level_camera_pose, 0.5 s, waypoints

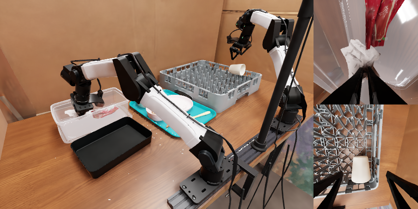R 528 265 1097, -2 96 27, 77 -16 61, 93. L -357 414 639, -37 90 23, 55 41 -73, 12. Camera 475, 0 50 87, 100 1 0
R632566524498596527577484561093 L411603410463590523555541427012

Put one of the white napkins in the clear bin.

R632566524498596527578485561093 L410605409463590522554540426000
